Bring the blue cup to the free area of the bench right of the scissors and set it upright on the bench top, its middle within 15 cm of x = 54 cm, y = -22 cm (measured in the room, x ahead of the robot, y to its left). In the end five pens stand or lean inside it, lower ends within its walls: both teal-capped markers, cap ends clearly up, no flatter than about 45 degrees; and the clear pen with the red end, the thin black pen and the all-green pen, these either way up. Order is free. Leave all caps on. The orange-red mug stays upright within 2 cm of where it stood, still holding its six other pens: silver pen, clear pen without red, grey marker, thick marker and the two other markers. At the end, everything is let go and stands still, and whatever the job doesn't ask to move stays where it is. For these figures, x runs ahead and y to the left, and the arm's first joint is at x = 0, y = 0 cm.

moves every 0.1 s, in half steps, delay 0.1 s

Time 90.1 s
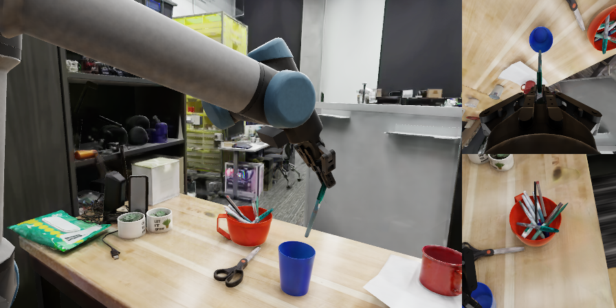C511 R553549407549587513475500597011

R464618491496498505490
R463618492
R465610494
R468596496
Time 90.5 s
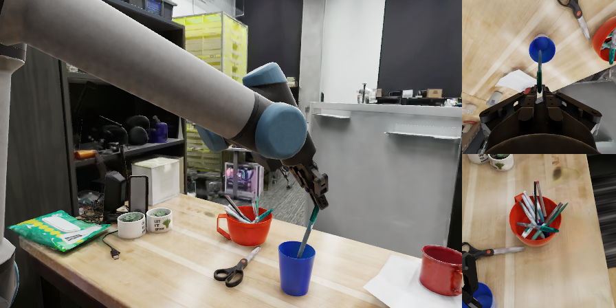C511 R549561406547587512474501597011

R472584497
R477566498
R483552500
R487534500499498502514
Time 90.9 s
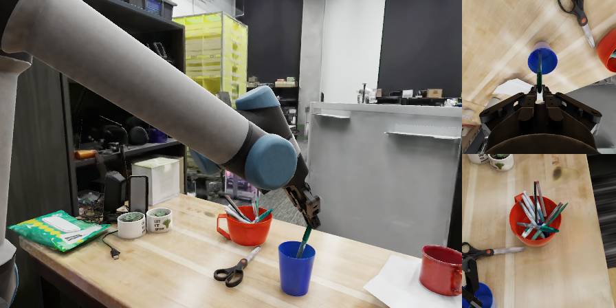C511 R546571405547588512474501597011

R492522501499498502509
R495514504500498500509
R496508502500498500509
R498506503500500500505
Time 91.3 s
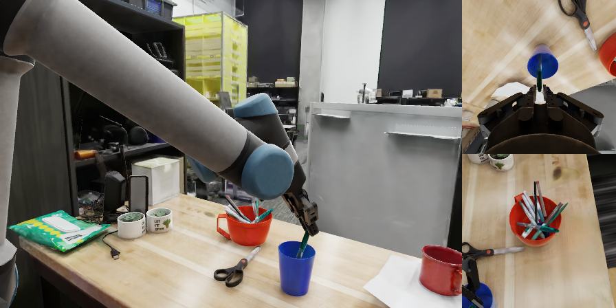C511 R546572405547588512474501596022

R498504503
R498502503
hold
hold
